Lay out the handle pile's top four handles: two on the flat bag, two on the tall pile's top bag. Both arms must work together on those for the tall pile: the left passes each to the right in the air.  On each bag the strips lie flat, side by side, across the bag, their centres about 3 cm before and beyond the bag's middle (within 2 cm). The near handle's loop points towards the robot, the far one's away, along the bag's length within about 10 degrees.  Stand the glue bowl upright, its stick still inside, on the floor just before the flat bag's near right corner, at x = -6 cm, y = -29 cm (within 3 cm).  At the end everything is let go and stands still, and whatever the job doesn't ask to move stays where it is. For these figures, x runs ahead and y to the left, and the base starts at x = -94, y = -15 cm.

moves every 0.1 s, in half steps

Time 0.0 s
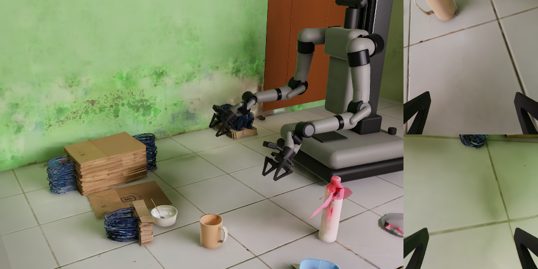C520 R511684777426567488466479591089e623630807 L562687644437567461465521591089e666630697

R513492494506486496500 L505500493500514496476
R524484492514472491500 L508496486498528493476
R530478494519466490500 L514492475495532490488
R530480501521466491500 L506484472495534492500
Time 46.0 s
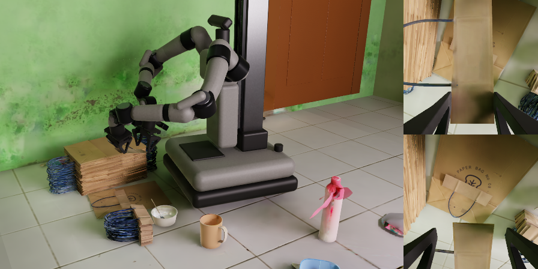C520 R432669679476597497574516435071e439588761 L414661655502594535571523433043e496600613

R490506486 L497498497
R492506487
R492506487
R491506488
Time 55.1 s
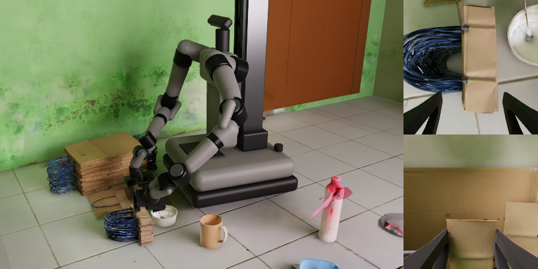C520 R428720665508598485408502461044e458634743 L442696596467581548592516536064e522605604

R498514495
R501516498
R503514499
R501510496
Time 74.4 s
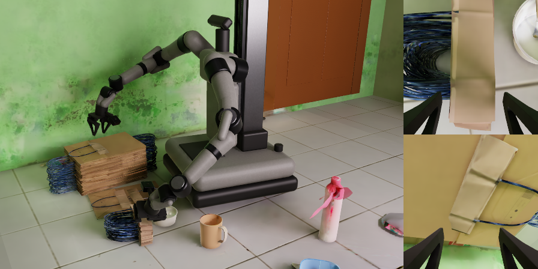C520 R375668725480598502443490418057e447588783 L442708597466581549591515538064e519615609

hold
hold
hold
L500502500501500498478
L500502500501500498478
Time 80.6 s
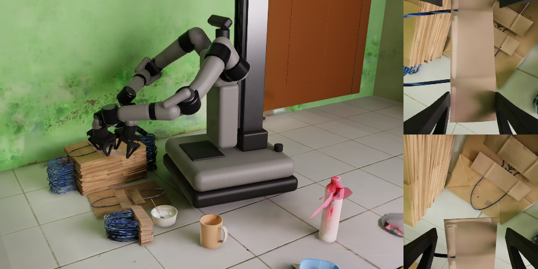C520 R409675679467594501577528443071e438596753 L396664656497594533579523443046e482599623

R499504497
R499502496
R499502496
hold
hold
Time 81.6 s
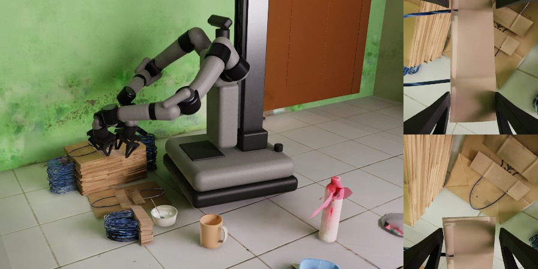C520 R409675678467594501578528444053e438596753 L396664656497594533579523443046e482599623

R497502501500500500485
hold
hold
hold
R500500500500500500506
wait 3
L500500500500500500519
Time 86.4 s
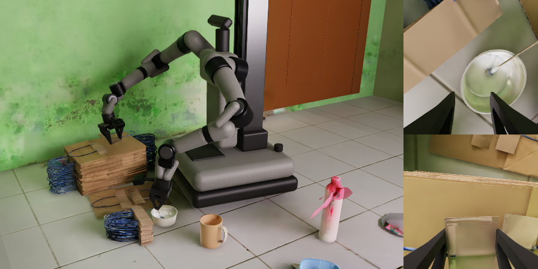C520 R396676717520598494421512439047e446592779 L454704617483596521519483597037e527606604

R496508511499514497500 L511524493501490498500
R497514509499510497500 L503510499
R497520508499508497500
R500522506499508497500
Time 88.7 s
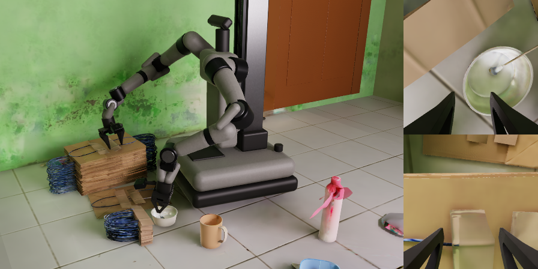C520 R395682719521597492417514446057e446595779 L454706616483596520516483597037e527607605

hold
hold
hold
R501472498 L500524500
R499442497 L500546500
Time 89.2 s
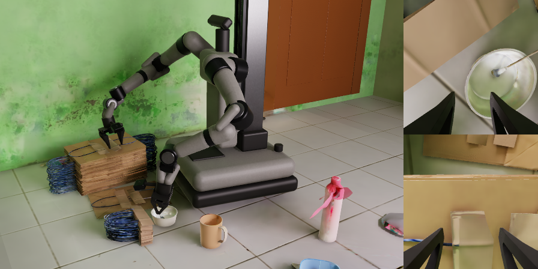C520 R395680718521597491417513445057e446594779 L454709615482596519516484597037e527608605

R498448499 L503538503
R493450502502502501533 L503528510
R501448498503502497533 L500528506
R499442491501500498519 L501528504
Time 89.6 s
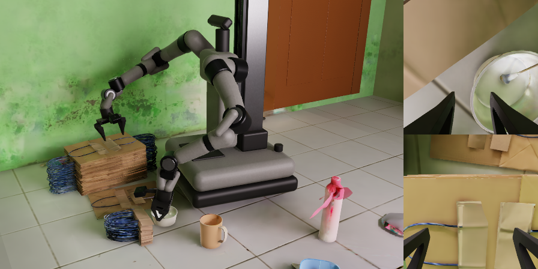C520 R394670718521598492417513446087e446589781 L454714615482597519515484597037e526612607

R495446490 L504520508
R498460495 L502512507
R499468497 L501508504
R501474498 L502508505
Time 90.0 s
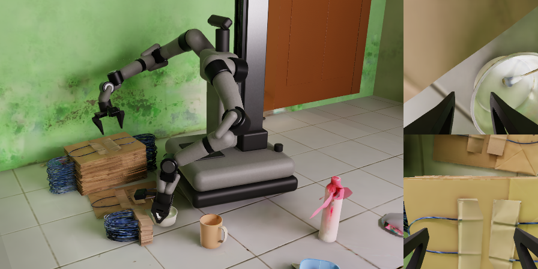C520 R393661715520598492418513445089e446585780 L454717615482596519515484597037e525614608

R499476497 L502508505
R501480498e498476495 L504508506
R501482498e498474495 L502506505
R496484501 L502506505
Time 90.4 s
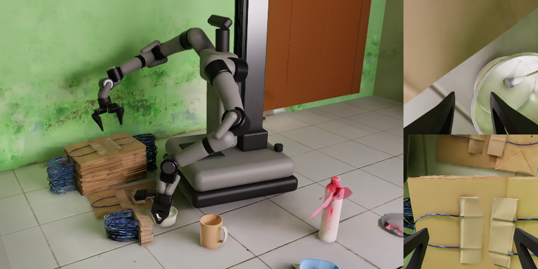C520 R393657715520598493417513445089e446581780 L454718615482596519515483597037e525615608

R497486497 L502506505
R501488496 L502506505
R503494499 L502504505
L504504506
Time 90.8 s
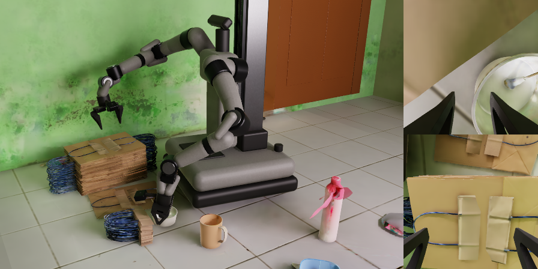C520 R392655714520598492417512445089e445580780 L454718615482596519515484597037e525615608

R504500501 L504504506
R504500501 L502502505
L503502503
hold
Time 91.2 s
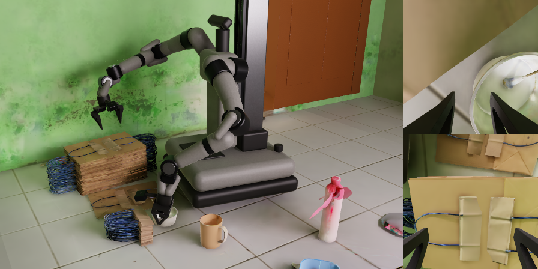C520 R393655714520598492417513445089e445580780 L454719616482596520516483597037e525615608

hold
hold
hold
L500500500500500500464
L500500500500500500464
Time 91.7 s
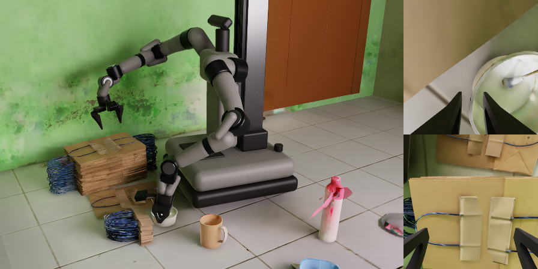C520 R393655714521598492417513446089e445580780 L454719616482596520516483597013e525615608

L500502500500500500478
hold
hold
hold
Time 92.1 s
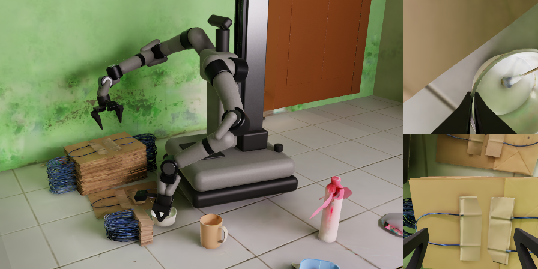C520 R393655714521598492417513446089e445580780 L454719616482596520516482597004e525615608

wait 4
L497476501
L497452503
L491450518500502500497
L482460526498504499497
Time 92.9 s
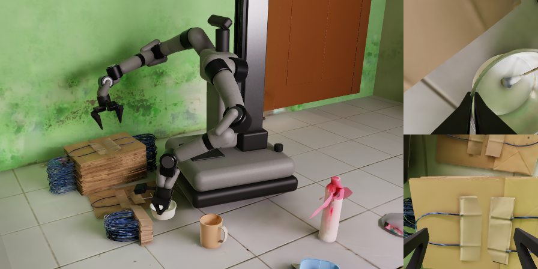C520 R393655714521598492417513446089e445580780 L454712619483596521517482597004e525612607

L478478549498506499497
L470490566500508500497
L471496562502508501497
L470496559499508502497
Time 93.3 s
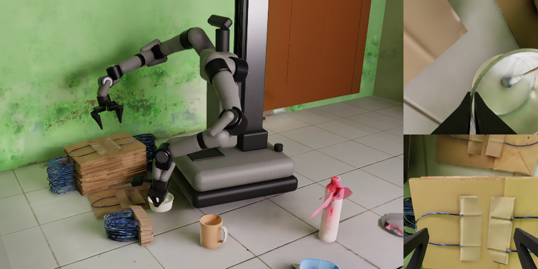C520 R393655714521598492417513446089e445580780 L450710630485596522522482596004e522615609

L468498561499508502497
L469498563500508500497
L469498563500508500497
L468500561497508501497
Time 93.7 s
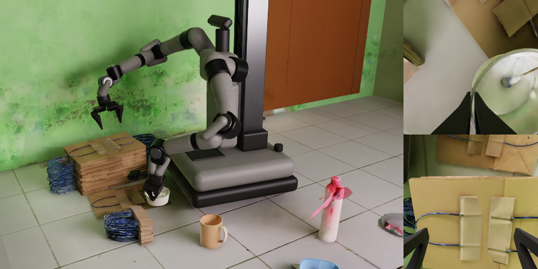C520 R393655714521598492417513446089e445580780 L444710643486596523528482594004e516620613

L471500558499508502497
L470500559500508500497
L468500559498508499497
L468498559499508502497e472534537
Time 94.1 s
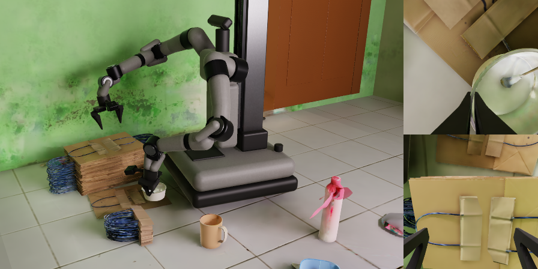C520 R393655714521598492417513446089e445580780 L439711655487596523533482593004e510625619

L469498563499508502497e473534539
L473502563500506500497
L475502563502506501497
L483502534
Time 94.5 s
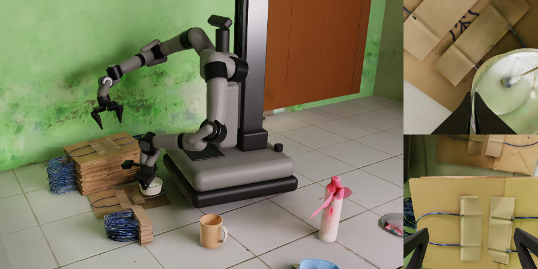C520 R393655714521598492417513446089e445580780 L433710667487596525538481591004e505630626

L487502523498504499497
L489502524
L487500529498504499497
L485498524
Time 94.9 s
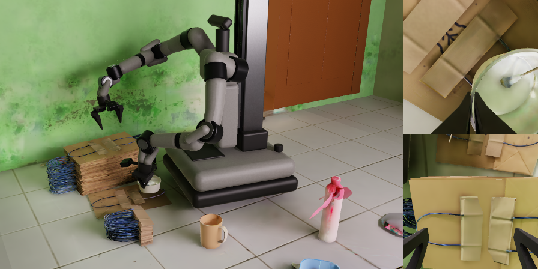C520 R393655714521598492417513446089e445580780 L432711672488596525540481590004e502631629

L490500516
L492500510498502499497
L492500512
L493500512e495510513
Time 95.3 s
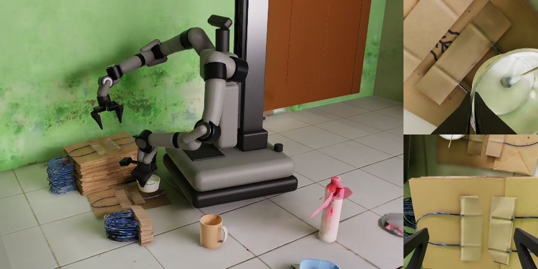C520 R393655714521598492417513446089e445580780 L430711674489596524541483589004e500632631

L493500514500502500497e495510513
L495500513
L499500510
hold
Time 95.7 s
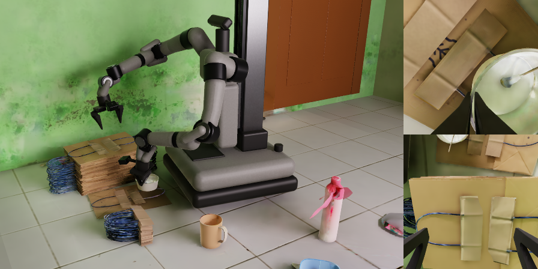C520 R393655714521598492417513446089e445580780 L429711676488596524542483589004e499632633

hold
hold
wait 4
B496499500
B491499500
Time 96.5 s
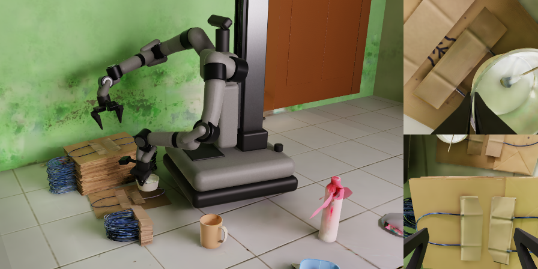C520 R393655714521598492417513446089e446580780 L429711676489596524542483589004e500632633

B486499500
B482499500
B480499500
B480499500
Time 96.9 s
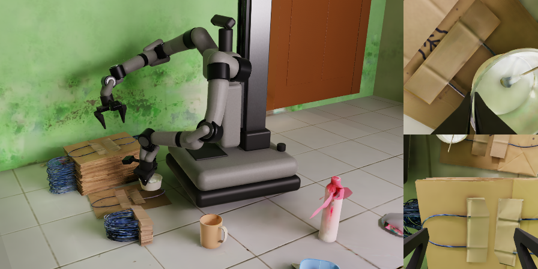C520 R396655716521598492417513446089e449580781 L432711678489596524542482589004e503632634

B480499500
B480499500
B481499500
B481499500
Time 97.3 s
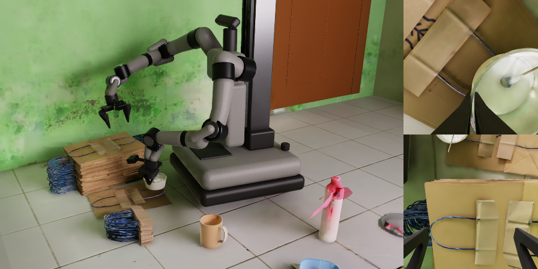C520 R402655718521598492417513446089e454580783 L438711680489596524542483589004e508632636

B481499500
B481499500
B480499500
B480499500
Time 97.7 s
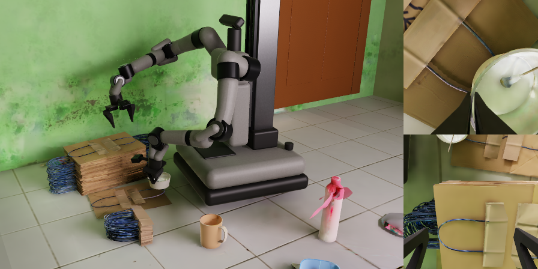C520 R406655719521598492417513446089e459580785 L442711681489596524542483589004e512632638

B480499500
B480499500
B481499500
B481499500
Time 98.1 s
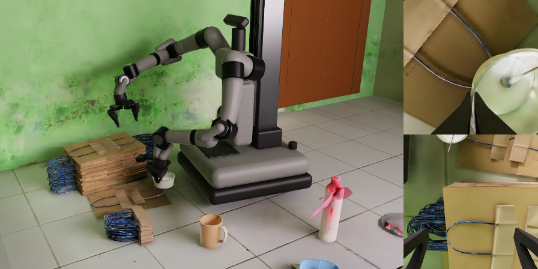C520 R411655721521598492417513446089e463580786 L447711683489596524542483589004e517632640

B481499500
B481499500
B480499500
B480499500
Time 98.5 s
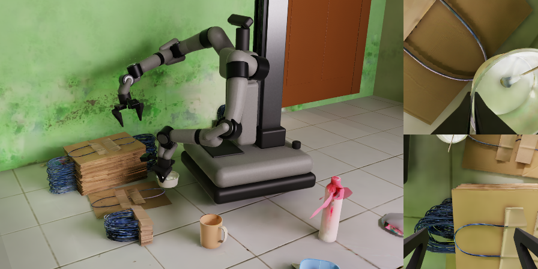C520 R415655723521598492417513446089e468580788 L452711685489596524542483589004e522632641

B480499500
B480499500
B481499500
B481499500
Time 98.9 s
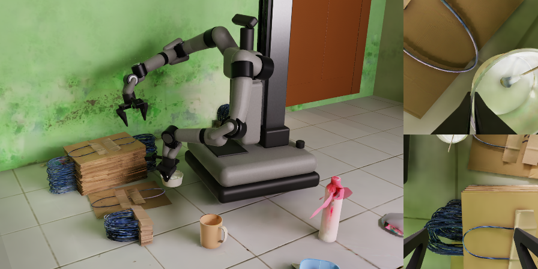C520 R420655725521598492417513446089e473580790 L456711687489596524542482589004e526632643

B481499500
B480499500
B480499500
B480499500
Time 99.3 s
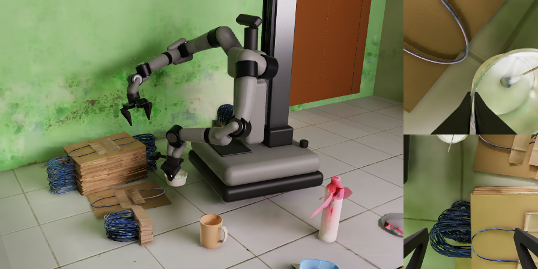C520 R425655727521598492417513446089e477580792 L461711688489596524542482589004e531633645

B485499500
B491500500
hold
hold
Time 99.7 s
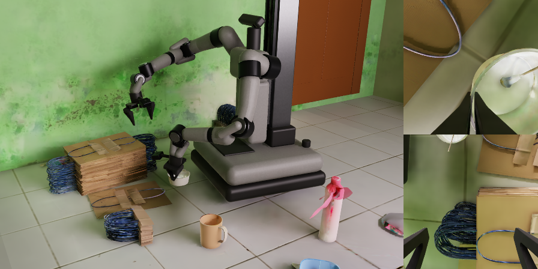C520 R427655728521598492417513446089e480580793 L463711689489596524542482589004e533633647

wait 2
L486502527
L473502552
L470498555
L468498554
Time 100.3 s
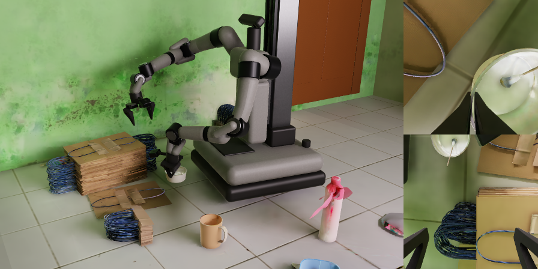C520 R427655727521598492417513445089e480580793 L459711698489596526542481589004e529634653

L472506549
L476504542
L478504539
L481510529
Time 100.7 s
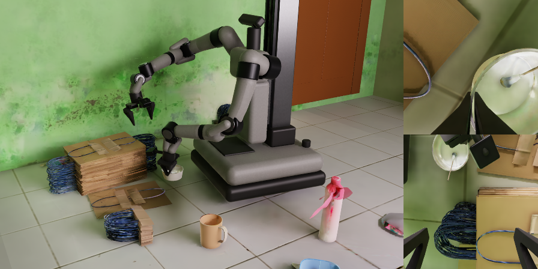C520 R427655727521598492417513445089e480580793 L455712705490596525541481589004e524634660

L485510524
L489510519
L491514512
L496516505e499508515
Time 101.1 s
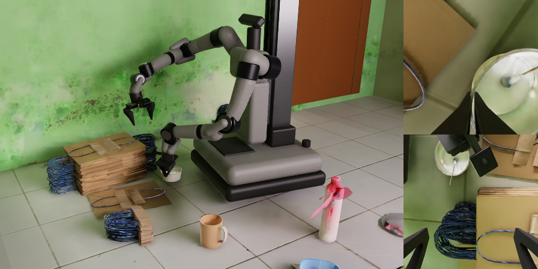C520 R427655727521598492417513445089e480580793 L453715708489596524541482589004e522634663

L498514506e502510513
L499514508
L498508506
L497508501
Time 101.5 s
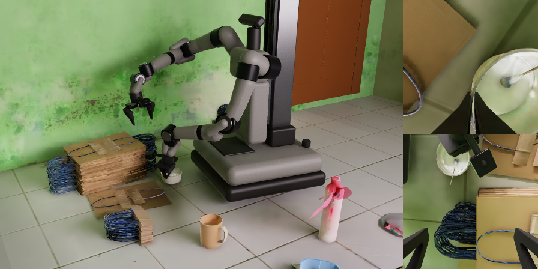C520 R427655727521598492417513445089e480580793 L453718708489596524541482589004e522635665

L497506503
L497506501
L497504503
L497504501
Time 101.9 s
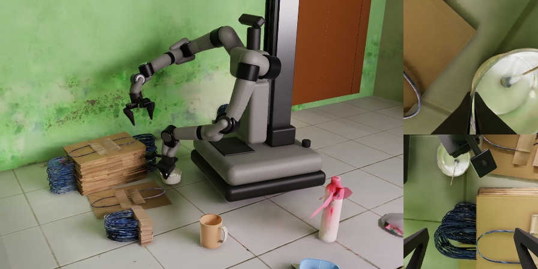C520 R427655727521598492417513445089e480580793 L453718709489596525541482589004e522635665

hold
hold
hold
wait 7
L502502501498500499524
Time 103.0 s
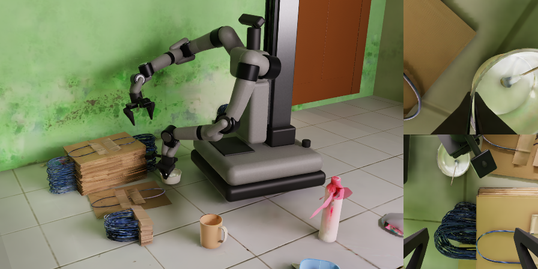C520 R427655727521598492417513445089e480580793 L453719709489596524542482589006e521635665

L502502501498500499524
L500500500500500500518
hold
hold
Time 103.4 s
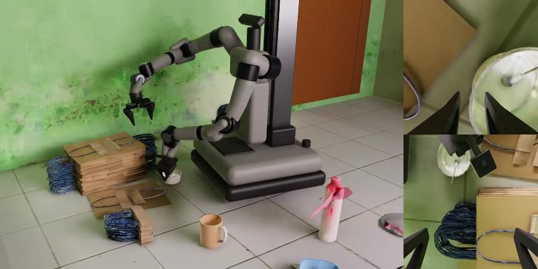C520 R427655727521598492417513445089e480580793 L453719709489596524542482589026e522635665

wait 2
L500476500
L499452497
L497442486504498508539
L500448466504496512539
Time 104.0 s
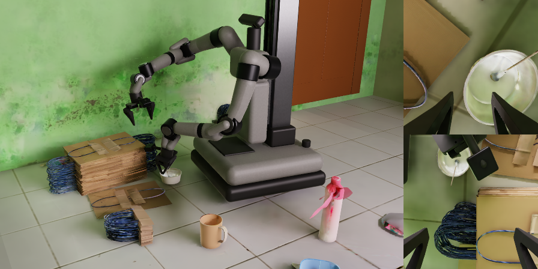C520 R427655727521598492417513446089e480580793 L452708709485595526543482589049e525636661

L506456447507496515525
L509460439508496518506
L505458432511494523500
L506456430513494524500e575506438
